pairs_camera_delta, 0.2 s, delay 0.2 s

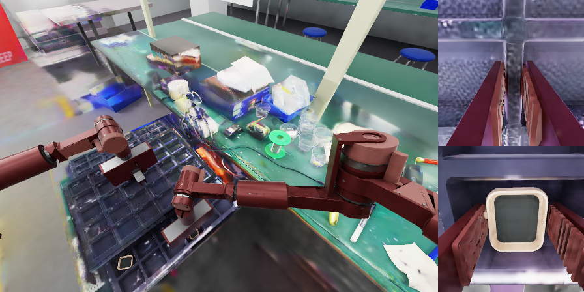R -99 318 658, -4 61 79, 76 -50 42, 41. L -305 138 698, 0 66 75, -76 49 -42, 10. Base. Camera 544, -1 -65 -76

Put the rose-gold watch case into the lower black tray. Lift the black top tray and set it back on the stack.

R: position x=+1 y=-19 z=-26 rotation rx=-0.1 ry=-0.2 rz=-0.3 grip=-1 | L: position x=+0 y=+0 z=+0 rotation rx=+0.0 ry=-0.1 rz=+0.0 grip=-10
